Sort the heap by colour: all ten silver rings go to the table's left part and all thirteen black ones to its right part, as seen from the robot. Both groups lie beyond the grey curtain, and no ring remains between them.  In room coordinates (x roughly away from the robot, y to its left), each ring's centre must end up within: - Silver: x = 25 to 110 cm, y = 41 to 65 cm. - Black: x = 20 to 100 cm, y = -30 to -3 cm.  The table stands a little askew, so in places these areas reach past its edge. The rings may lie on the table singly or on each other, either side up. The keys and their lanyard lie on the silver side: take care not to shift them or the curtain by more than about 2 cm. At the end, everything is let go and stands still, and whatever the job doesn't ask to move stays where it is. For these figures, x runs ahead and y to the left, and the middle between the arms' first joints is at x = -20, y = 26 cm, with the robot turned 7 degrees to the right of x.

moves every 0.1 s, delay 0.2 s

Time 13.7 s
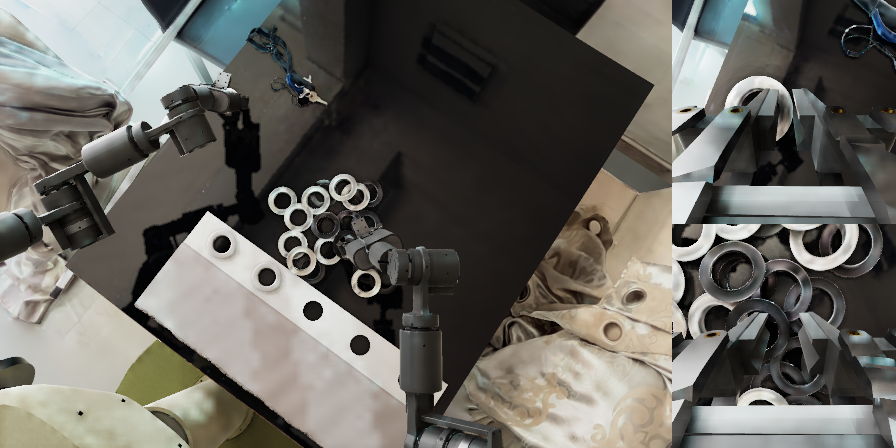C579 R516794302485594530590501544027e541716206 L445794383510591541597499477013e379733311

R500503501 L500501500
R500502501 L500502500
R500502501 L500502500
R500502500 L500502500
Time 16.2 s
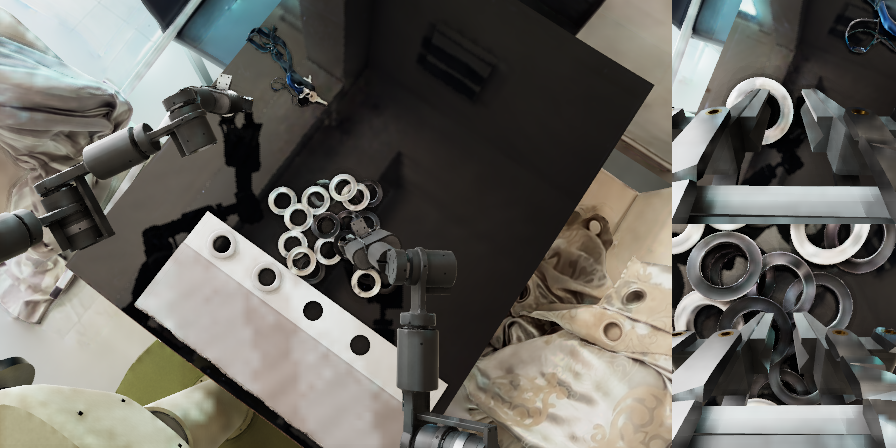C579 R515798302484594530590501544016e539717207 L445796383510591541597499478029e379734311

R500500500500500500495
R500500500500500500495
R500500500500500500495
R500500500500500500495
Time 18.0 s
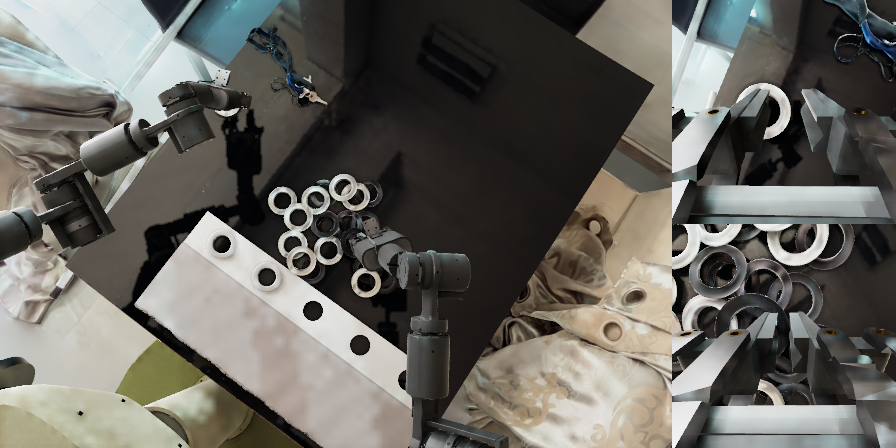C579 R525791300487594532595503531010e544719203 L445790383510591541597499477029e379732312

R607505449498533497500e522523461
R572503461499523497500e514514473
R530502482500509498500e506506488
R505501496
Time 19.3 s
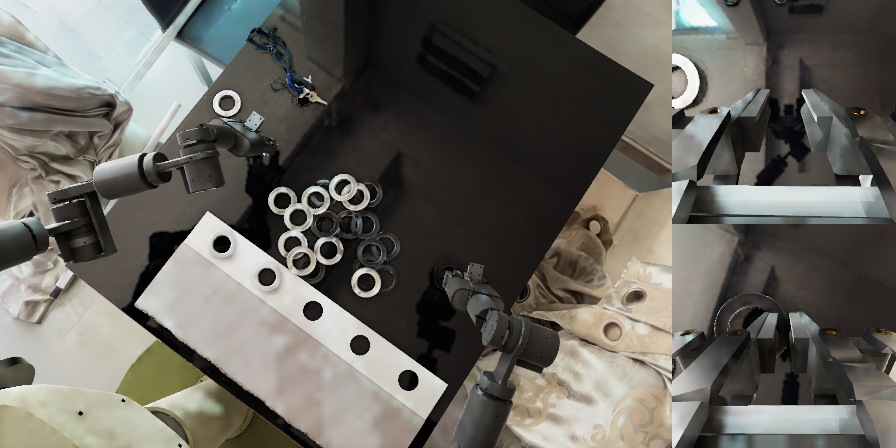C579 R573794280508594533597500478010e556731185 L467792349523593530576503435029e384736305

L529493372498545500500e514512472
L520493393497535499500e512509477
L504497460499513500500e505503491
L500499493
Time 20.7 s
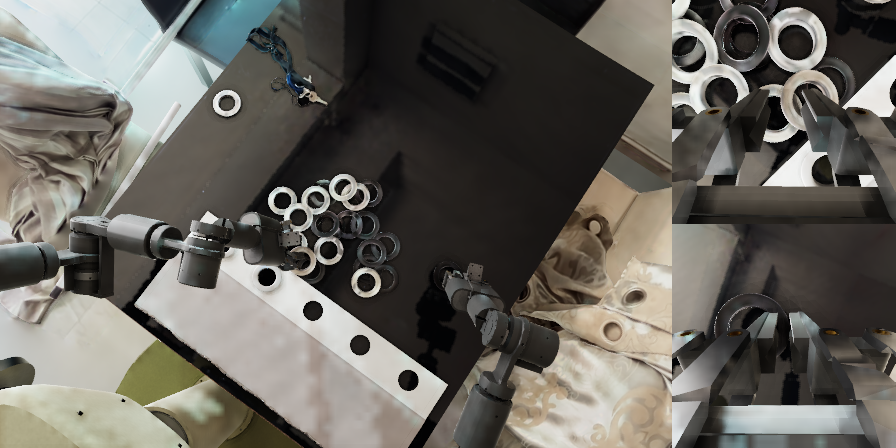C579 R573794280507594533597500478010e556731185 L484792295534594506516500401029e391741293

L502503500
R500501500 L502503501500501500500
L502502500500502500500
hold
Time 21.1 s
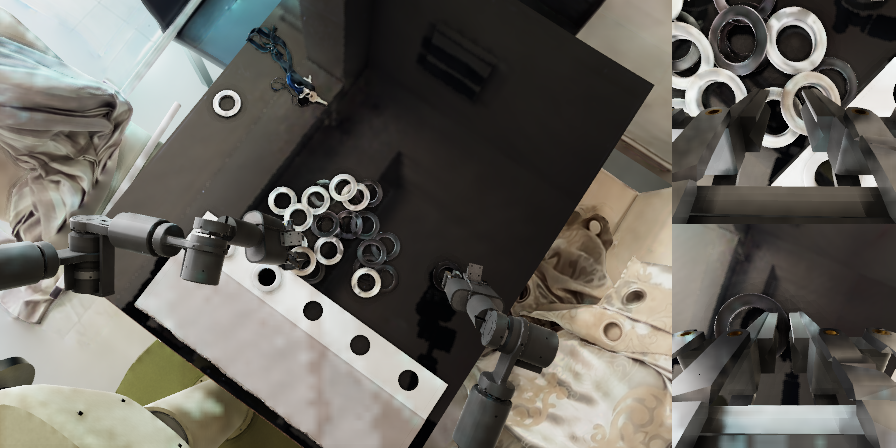C579 R573795280507594533597500478010e556731185 L485793295534594505514500401029e391741294

R500501500 L500501500
R500502500 L500502500
R500502500 L500503500
L500503500
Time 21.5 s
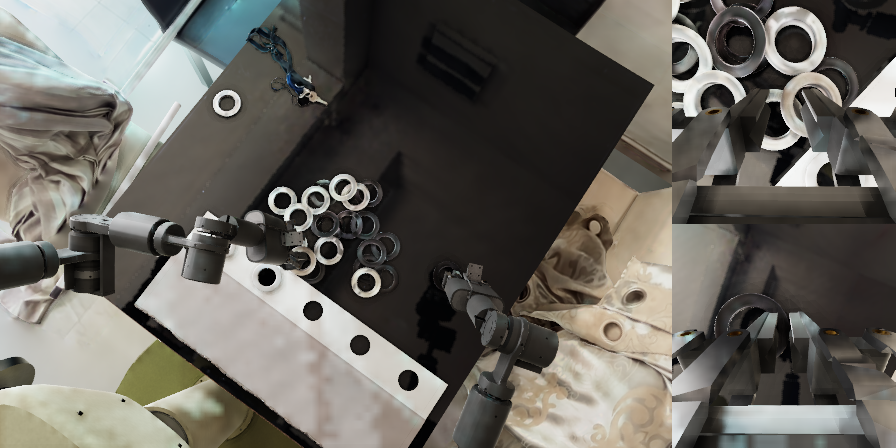C579 R573795280507594533597500478010e556731185 L485794295534594504512500401029e391741294

R500502500 L500502500
L500502500
R500501500 L500503500
R500501500 L500503500
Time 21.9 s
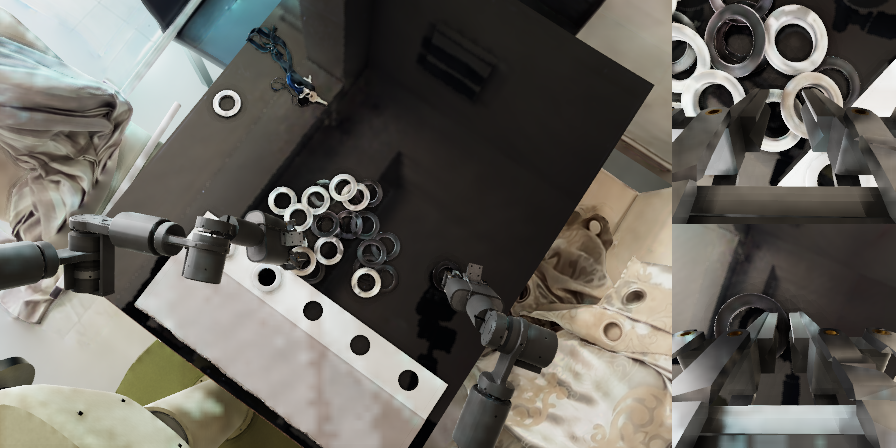C579 R573795280507594533597500478010e556731185 L485795295534594504512500401029e391741294

R500502500 L500502500
L500502500
hold
hold
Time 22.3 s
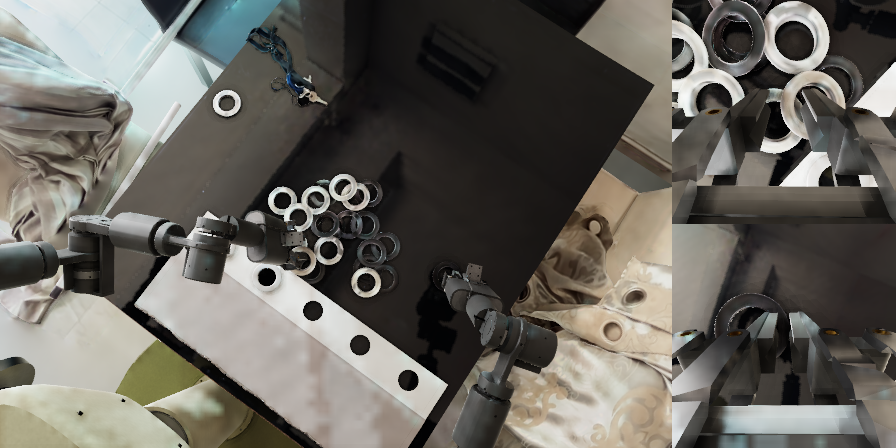C579 R573796280507594533597500478010e555732185 L485796295534594504512500401029e391742294

hold
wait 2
R500501500500500500520 L500501500500500500495
R500501500500500500520 L500500500500500500495
R500500500500500500516 L500500500500500500495
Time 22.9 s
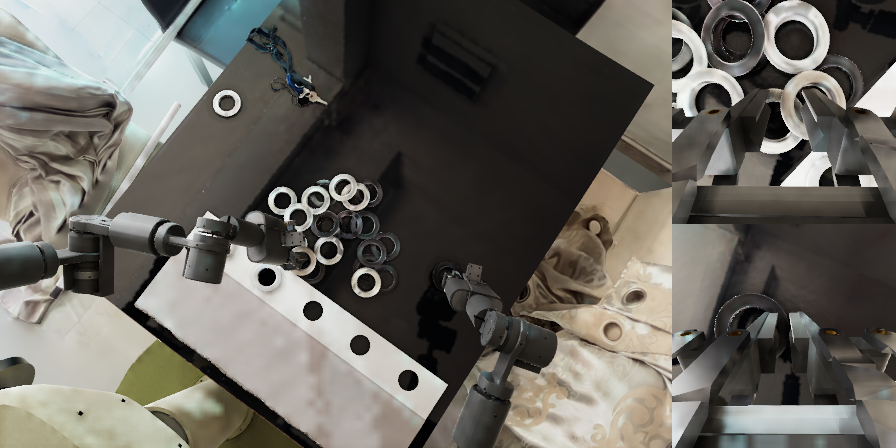C579 R573796280507594533597500478012e555732185 L485796295535594504512500401029e391742294

L500500500500500500495
L500500500500500500495
L500500500500500500495
L500500500500500500495
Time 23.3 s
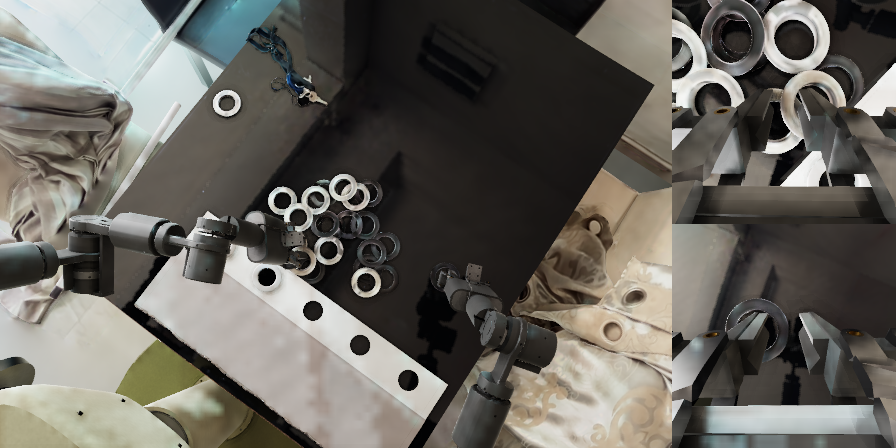C579 R573796280507594533597500478028e555732185 L485796295534594504512500401021e391742294

L500500500500500500495
L500500500500500500495
L500500500500500500495
L500500500500500500495
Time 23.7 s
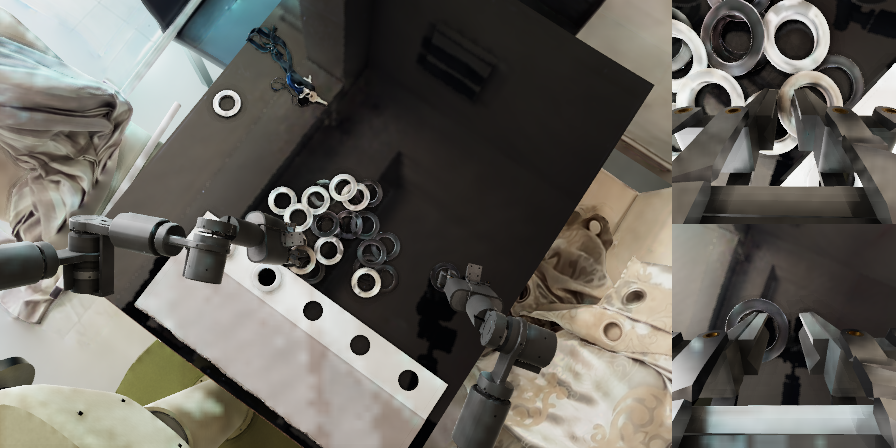C579 R573796280507594533597500478028e555732185 L485796295534594504512500401014e391742294

L500500500500500500495
R500494500 L500494500500500500508
R500488500 L500488500
R500486500 L500486500
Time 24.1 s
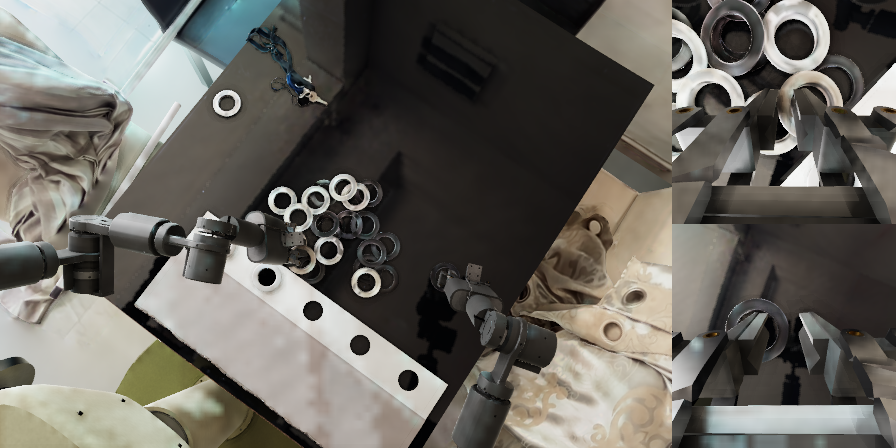C579 R573796280507594533597500478028e555731185 L485796295534594504512500401013e391741294

R500486500 L500486500
R500490500 L501490500
R500496500 L501496500
hold
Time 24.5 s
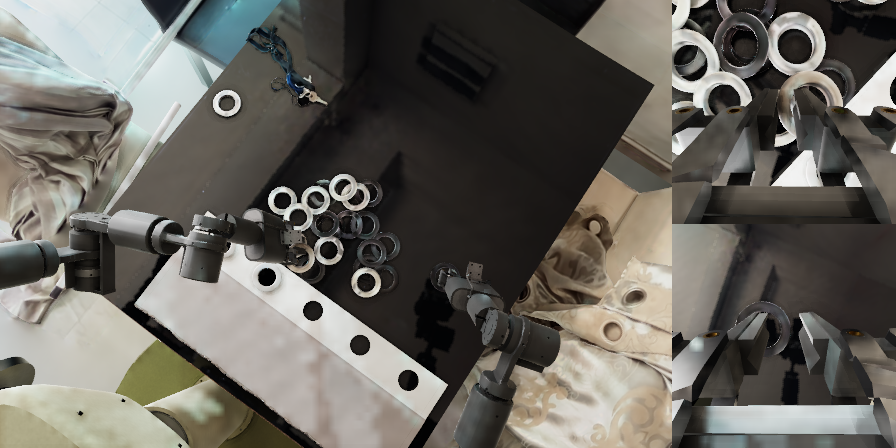C579 R572791280507594533598500478028e556730186 L485791295534594504512500401013e392740294

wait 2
L500500508500497499500e498501501
L499498529500490499500e496501503
L496495556501482498500e495500505
L489494580502474497500e493500507
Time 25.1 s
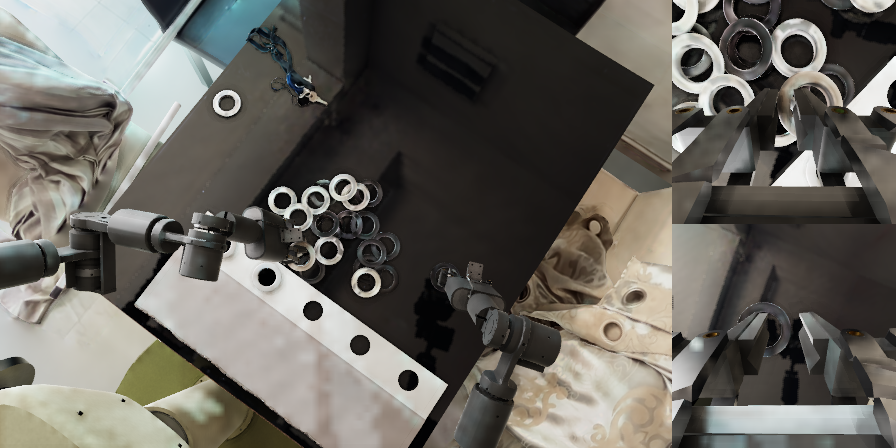C579 R572791280507594533598500478028e556730186 L485790298535594505516500401013e392740295

L477495597502469497500e491500508
L463496605502465498500e490499509
L449498605501463498500e490499509
L438500598501464498500e490499508
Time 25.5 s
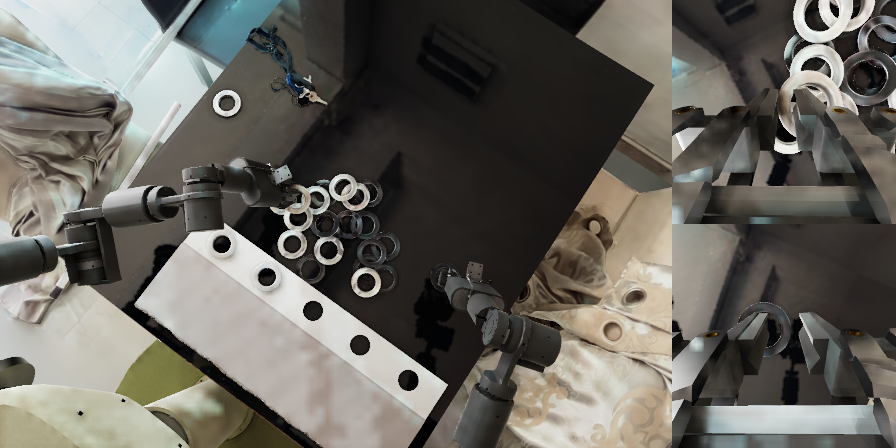C579 R572791280507594533598500478028e556730186 L477788333533592521554500416013e389740297

L431504585500465499500e491499507
L431506569500469500500e492498506
L438506552500474501500e494499505
L451506536499481501500e495499504
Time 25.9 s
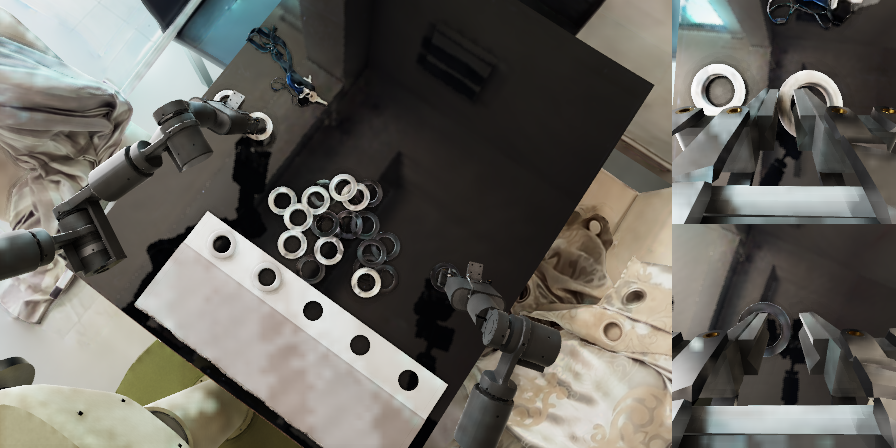C579 R572791280507594533598500478028e556730186 L450789372519592536589499454013e385739301

L470504520500489500500e497500502
L489501507500496500500e498501500
L498500501
hold
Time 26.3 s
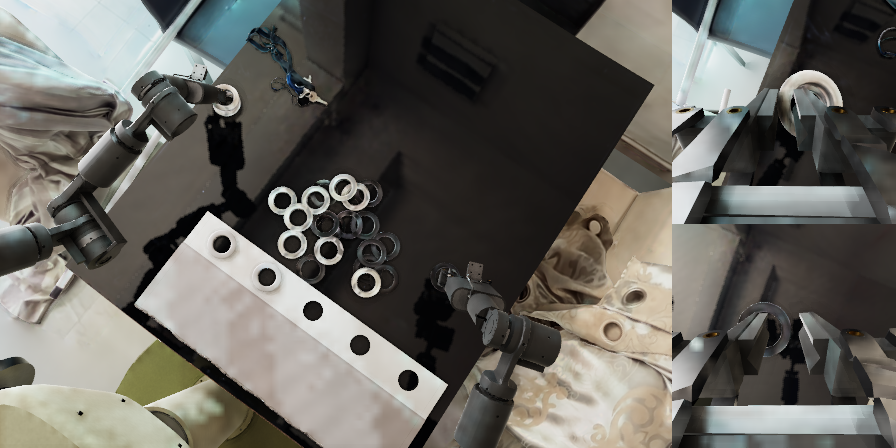C579 R572791280507594533598500478028e556730186 L432791385509592539597500477013e383739302

hold
hold
R495500503e499498503
R480500510e497496507
R462500517500501501500e494493512
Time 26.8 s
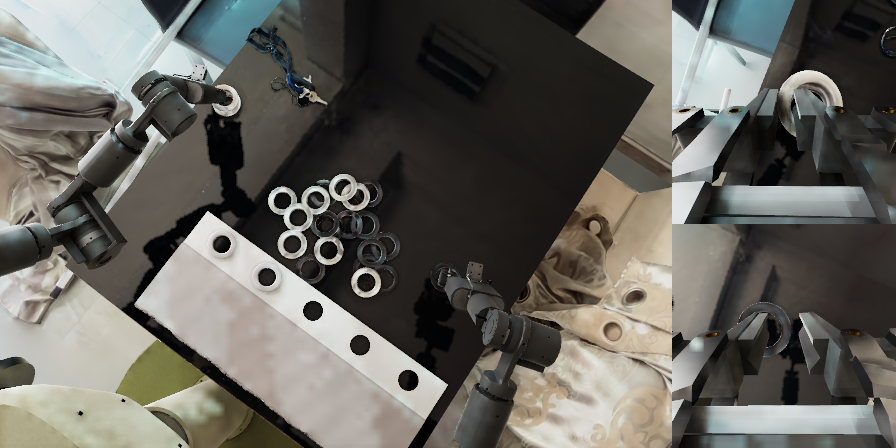C579 R572791280507594533598500478028e556729186 L432791385509592538597500477013e383739302

R447501522e492490516
R441501522501500500500e491488517
R440502518501501500500e491487517
R444504512500501499500e491486517
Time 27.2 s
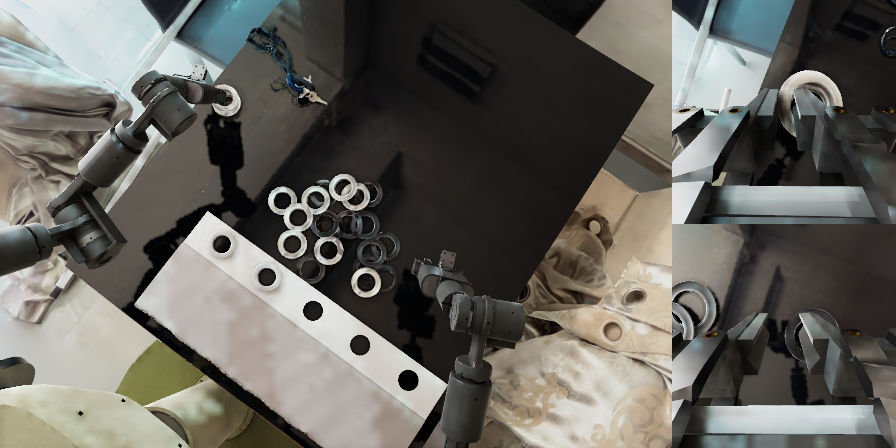C579 R559791286507594532597501476028e554727190 L432791385509592538597500477013e383739302

R453505508500501498500e492487515
R466504504e494489511
R481503501e497494506
R493501501e499498502
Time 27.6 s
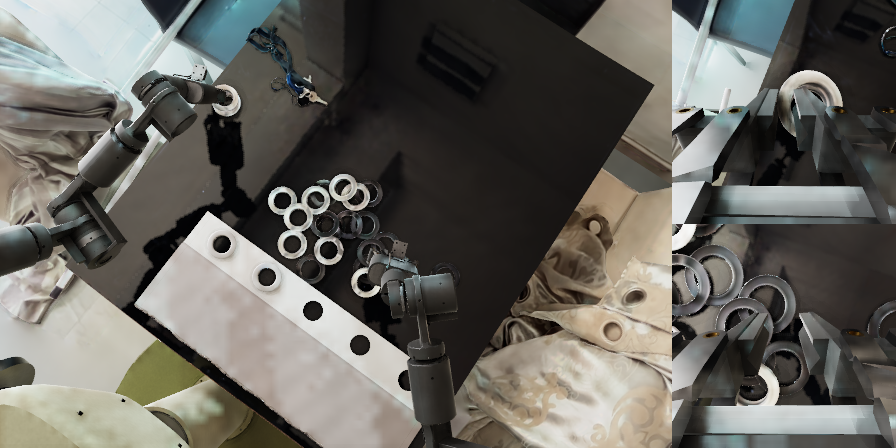C579 R535793291509594532596501472028e550721197 L432791385509592538597500477013e383739302

hold
hold
hold
hold
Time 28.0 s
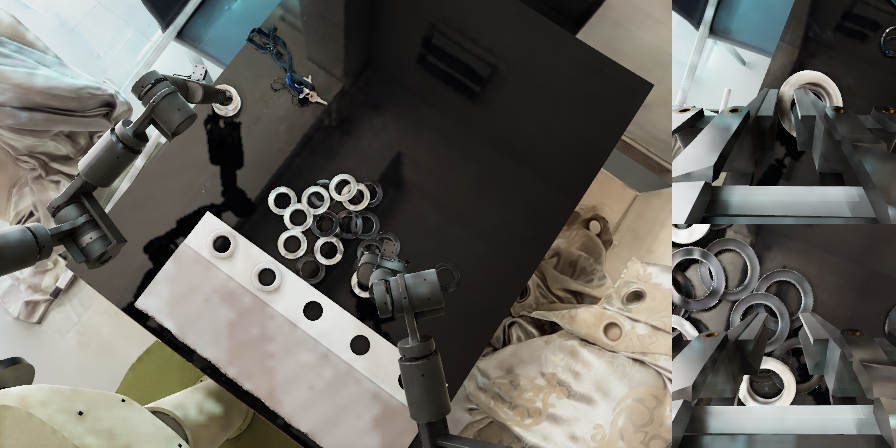C579 R531793291509594532596500473028e549720199 L432791385509592538597500477013e383739302

R501501502 L500501500
R501502503 L500502500
R501503503 L500502500
R501502503 L500503500
R501502503 L500502500e492501506
R501502503 L500502500e491501507
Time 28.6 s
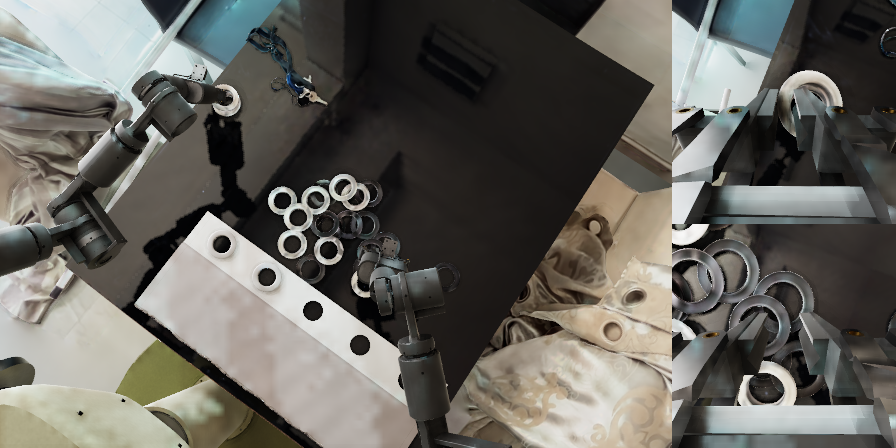C579 R531794292509594532596500473028e549720199 L432791385509592539597500477013e382739302

R501501502 L499502501
R501501501
R500502501 L500501500
L500502500
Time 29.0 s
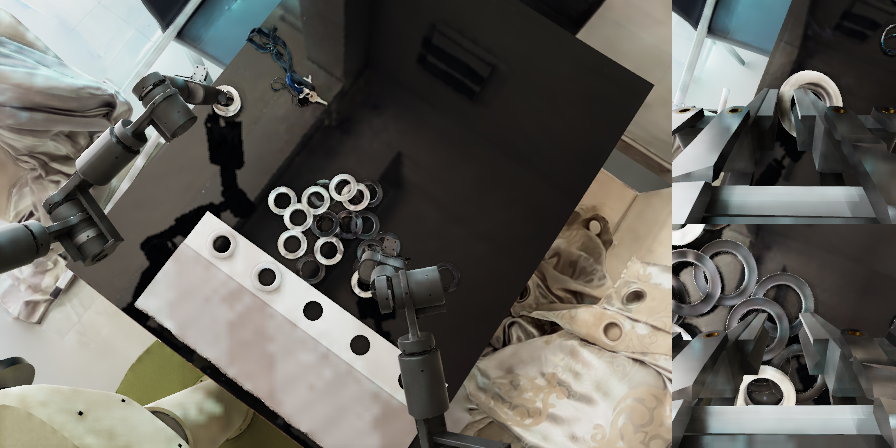C579 R531795293509594532596500473028e548720199 L432792385509592538597500477013e381739304

R500502500
R500503500 L500501500e493501505
R500502500 L500502500e492501505
R500502500 L499502500
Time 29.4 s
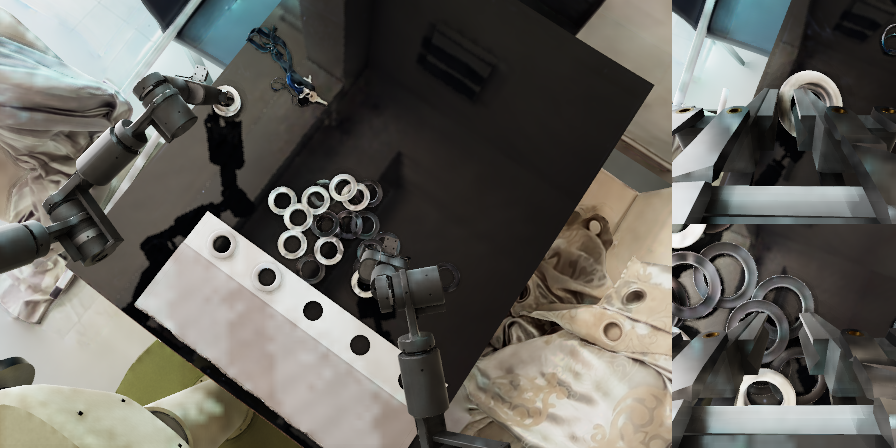C579 R532796293509594532596500473028e548720199 L433793385509592538597500477013e380739304

R500502500 L500502500
R500502500 L500502500
R500503500 L501502500
R500503500
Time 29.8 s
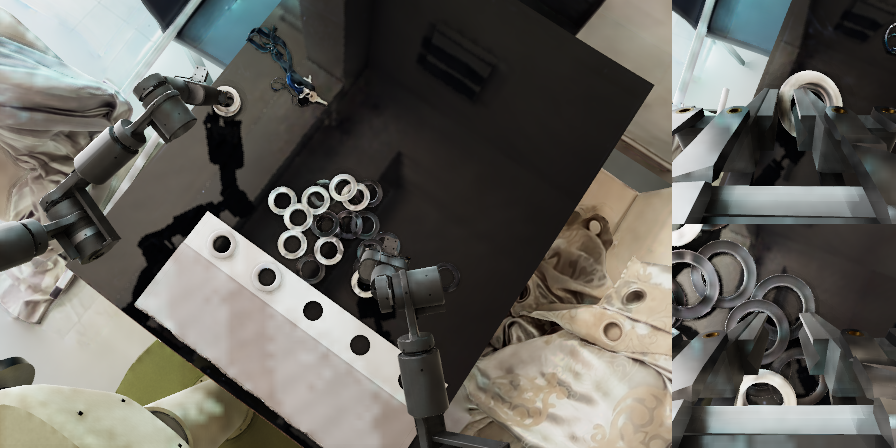C579 R532796293509594533596500473028e548720199 L432793385509592538597500477013e379739305

hold
hold
hold
hold
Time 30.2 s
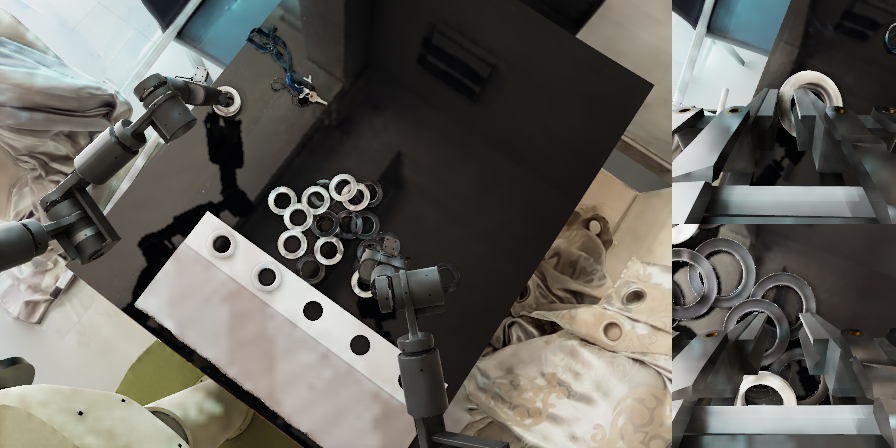C579 R532797293509594533596500473028e548721199 L432793385509592538597500477013e379739305

hold
hold
R500500500500501500495 L500500500500500500517
R500500501500501500495 L500500500500500500517
R500500500500500500495 L500500500500500500514
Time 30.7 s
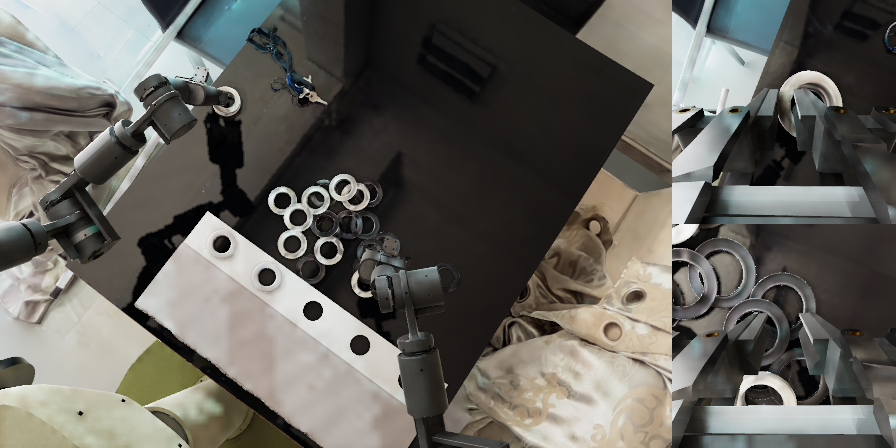C579 R532797293509594533596500473028e548721199 L433794385509592538597500477013e379739305

R500500500500500500495
R501500500500501500495
R500500500500500500495
R500500500500500500495
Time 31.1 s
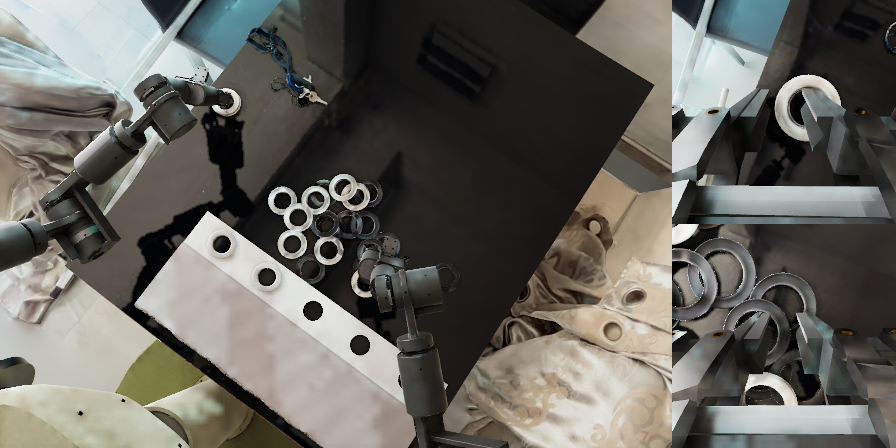C579 R532797293509594533596500472021e548721199 L433794385509592538597500477029e379739305

R500500500500500500495
R500500500500500500495
R500500500500500500495
R500500500500500500495
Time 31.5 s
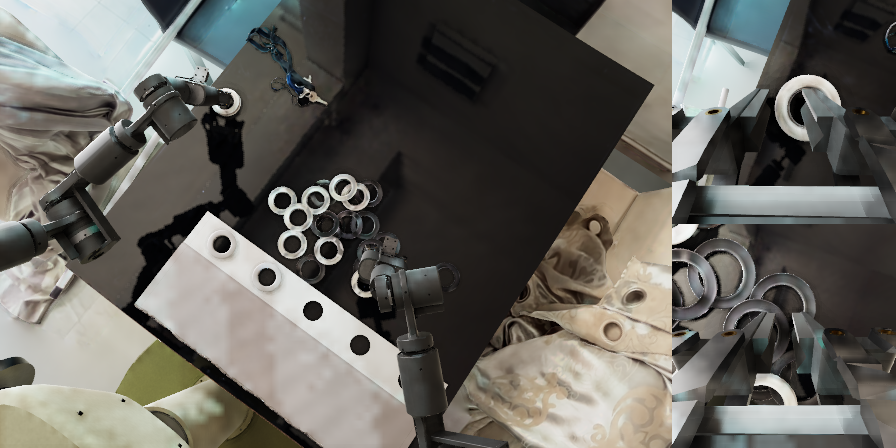C579 R532797293509594533596500472015e548721199 L433794385509592538597500477029e379739305

R500500500500500500495
R500500500500500500495
R500500500500500500495
R500494500500500500495 L500495500
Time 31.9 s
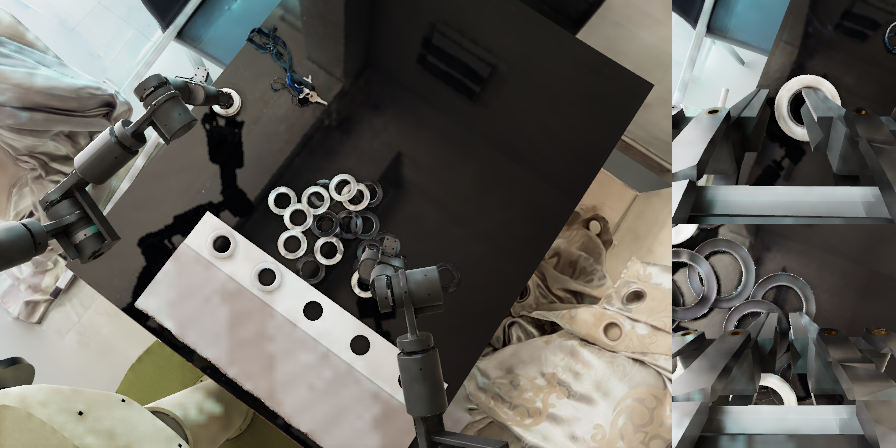C579 R532797293509594533596500472010e548720199 L433794385509592538597500477029e379739305

R500488500500500500508 L500489500
R500485500 L500488500
R500485500 L500487500
R500488500 L500489500
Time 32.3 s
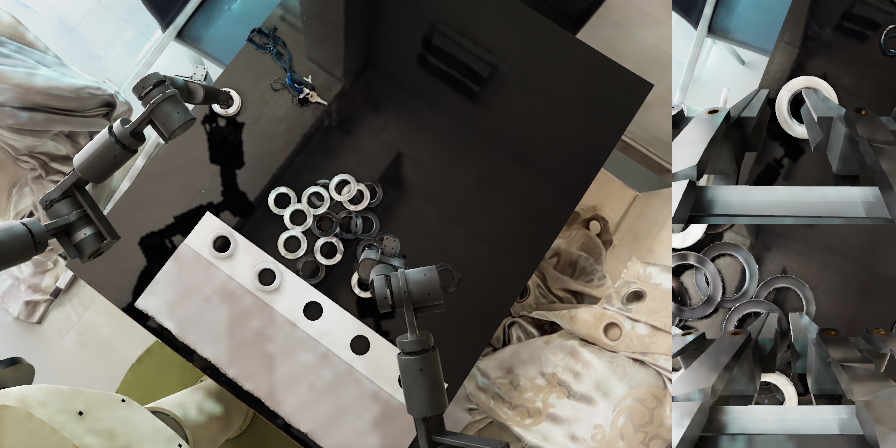C579 R531795293509594533596500473010e548720200 L432791385509592538597500477029e379739306

R500495500 L500495500e496498505
Le495500504
hold
hold
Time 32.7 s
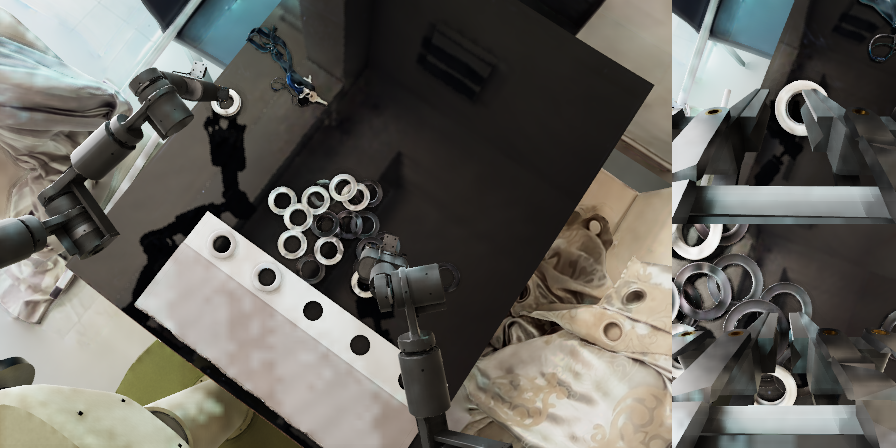C579 R531791293509594533596500473010e549718200 L433788385509592538597500477029e379737307

hold
R513501497501503500500e506501494
R544505487502510499500e520504480
R577508475503518498500e533505465
R593509465504522498500e538505455
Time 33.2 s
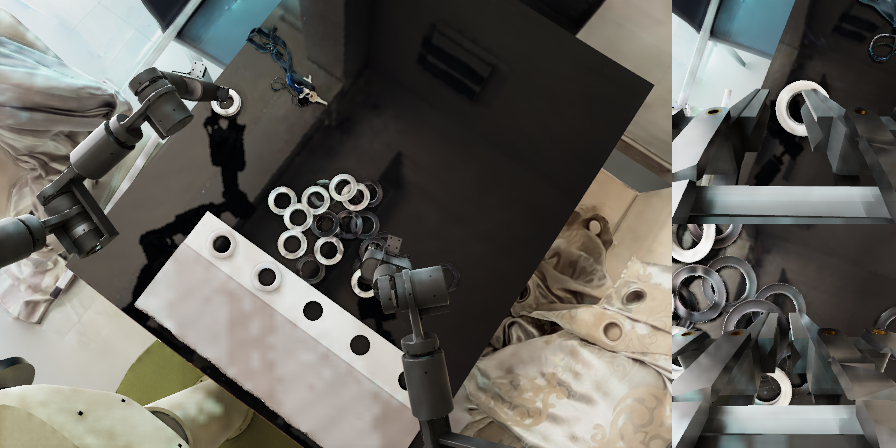C579 R535791292511594533595500469010e551718197 L433788385509592538597500477029e379737307

R585506462504520497500e533503456
R557503471502513498500e522501469
R523501488501504499500e509500487
R504500498
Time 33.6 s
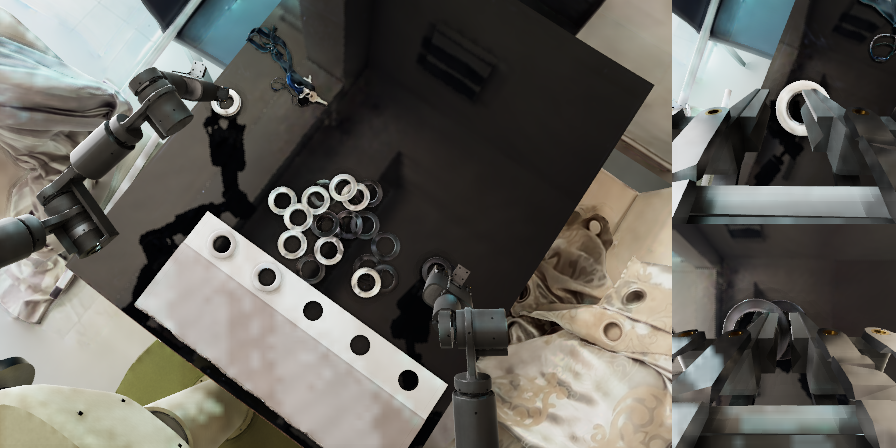C579 R570794279523592533582500443010e564720183 L433788385509592538597500477029e379737307

hold
hold
hold
L511501495500504500500e503500499
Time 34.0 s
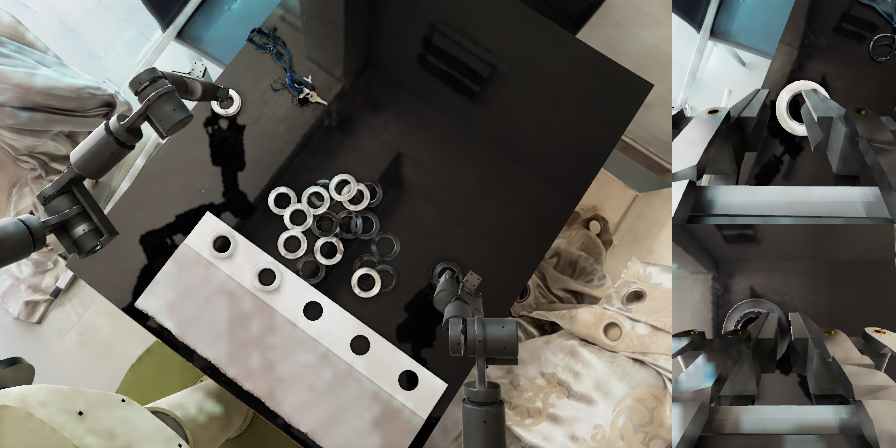C579 R573794278524591534581500442010e566720180 L433788385509592538597500477029e379737307

L542502482500515499500e510496497
L577505462499529499500e519491496
L601505441499539498500e526486494
L610503423500544497500e530484491
L605501412501545496500e532482488
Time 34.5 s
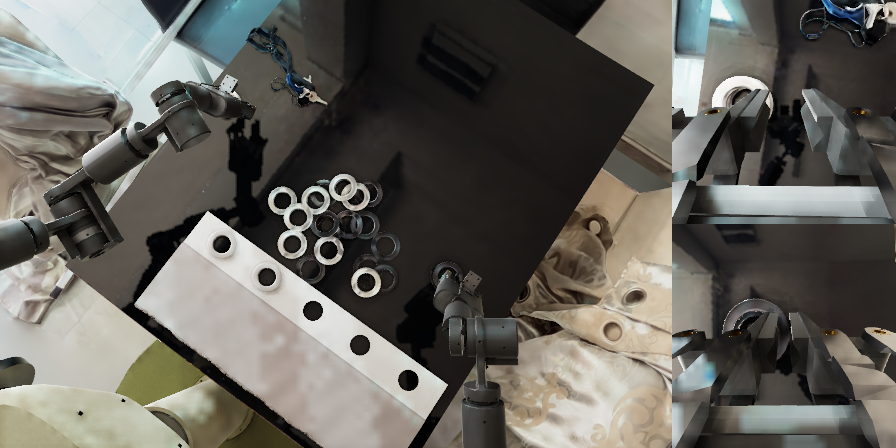C579 R573794278524591534581500442010e566720180 L455790374521592533586499448029e384734306

L592499410502542496500e530481487
L573498418503536496500e526482488
L551497435503527497500e520485490
L529498460501516498500e513490493
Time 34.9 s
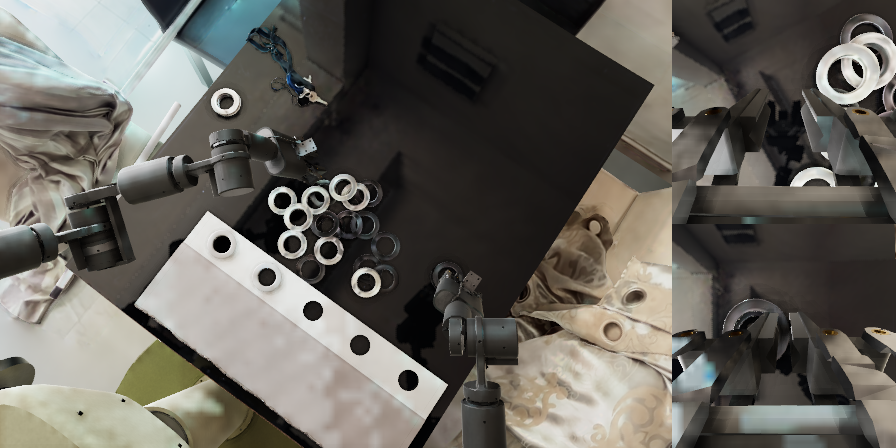C579 R573794278524591534581500442010e566720180 L497790338541590515537498407029e396727302

L511499486500506499500e505496497
L502499498
hold
hold
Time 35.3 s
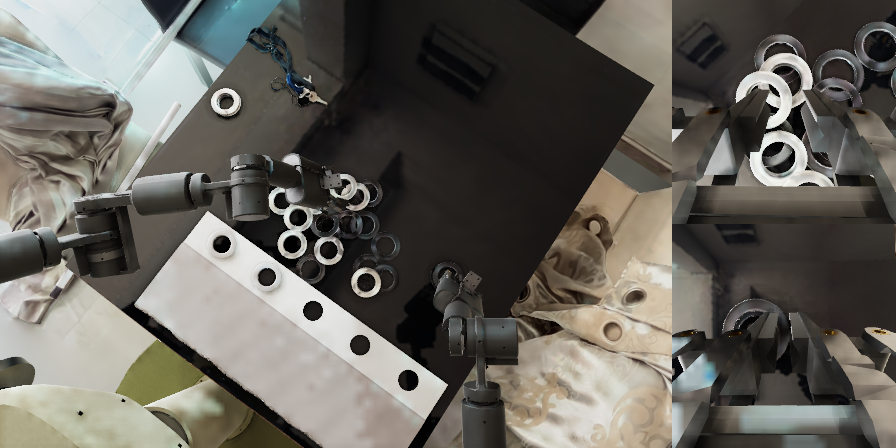C579 R573794278524591534581500442010e566720180 L508790324546589508518500402029e401724299

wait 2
R500501500 L501503500
R500502500 L503505500
R500502500 L503505500
L503504499e500492507
R500502500 L503504500e499490509
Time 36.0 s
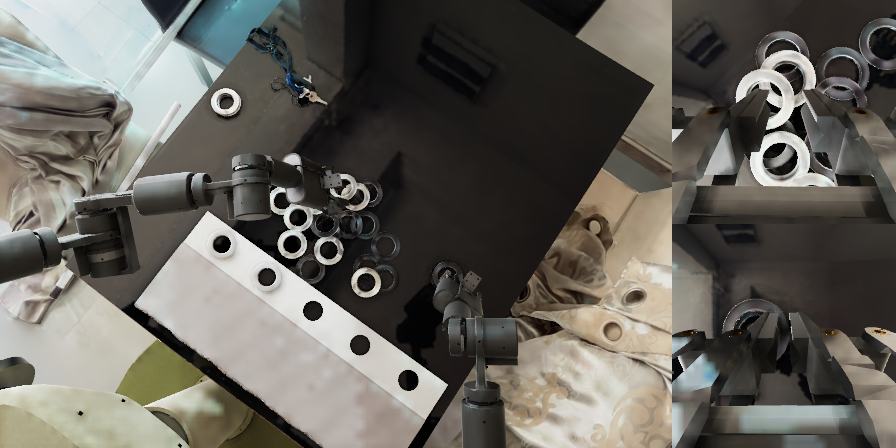C579 R573794278524591534581500442010e566720180 L508791325545589508518500402029e402723299

L503503501
L502503500
R500501500 L502503499
L502503500
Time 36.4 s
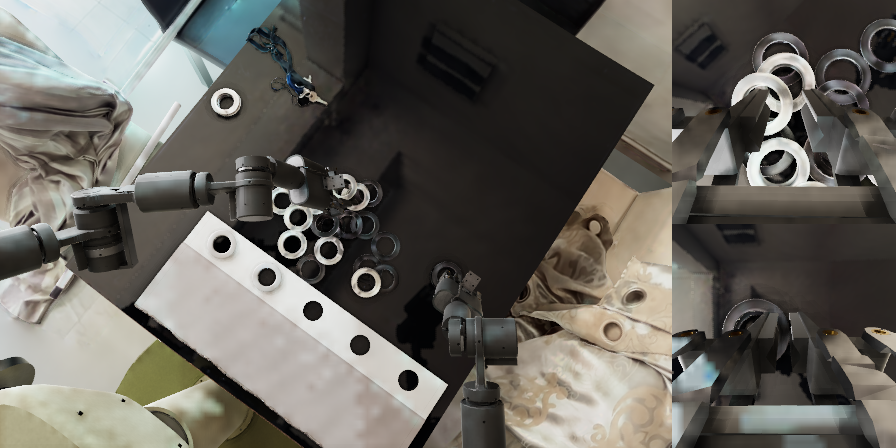C579 R573794278524591534581500442010e566720180 L509793325546589508517500402029e402721301

R500501500 L502502500e501494504
L501501500e500494505
R500501500 L501501500
R500502500 L500502501
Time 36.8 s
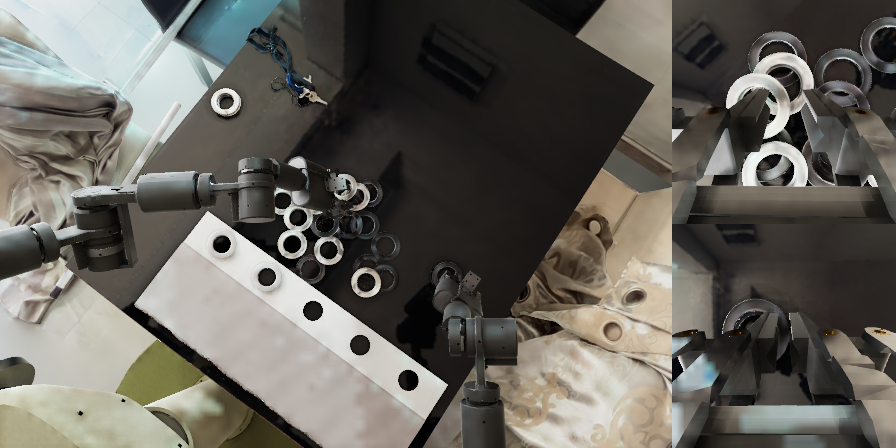C579 R573794278524591534581500442010e566720180 L510794324546589507517499402029e402720301

R500502500 L500502499
R500502500 L500502500
L500503500
R500502500 L500503500
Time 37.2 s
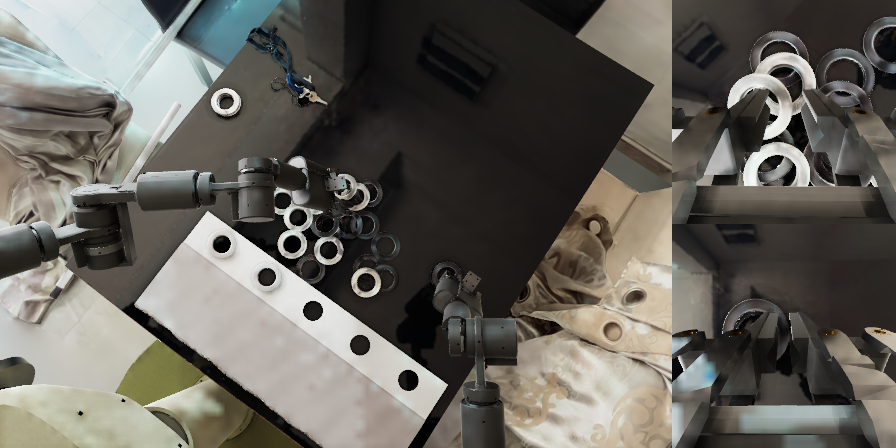C579 R573795278524591534581500442010e566720180 L510794325546589508517500402029e402719302

L500502500
R500502500 L500502500
R500502500 L501502500
R500502500 L500503500
